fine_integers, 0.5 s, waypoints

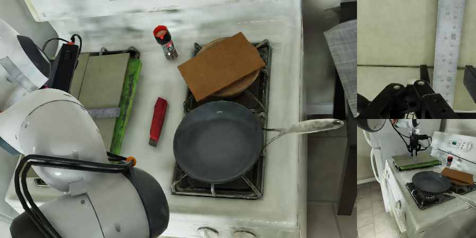R 688 281 89, 3 0 -100, -99 15 -3, 42. Camera 109 -230 901, 50 22 -84, -5 -96 -28
68758,28132,8888,-20363,23687,-321,4247

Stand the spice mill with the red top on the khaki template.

69085,26622,18348,-19276,24272,-146,4292
